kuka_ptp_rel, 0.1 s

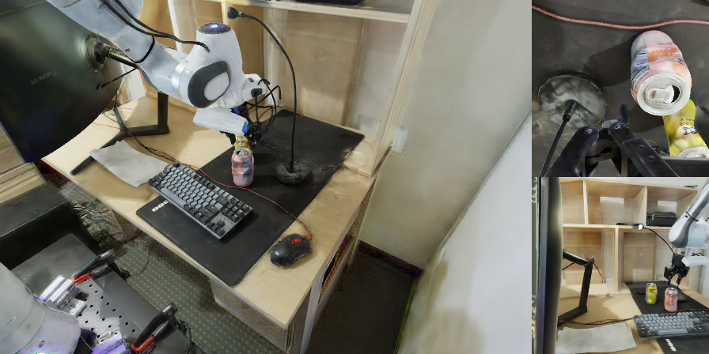R joints -11 18 11 -123 0 155 -13, 629 3 155, 23 4 -97, -18 98 0, 64. Camera 99 -469 627, 61 45 -65, 59 -81 -1

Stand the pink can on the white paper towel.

PTP_REL {A1 0.93, A2 0.38, A3 -0.67, A4 -0.65, A5 -0.73, A6 1.23, A7 2.35}
GRIP(88.6)
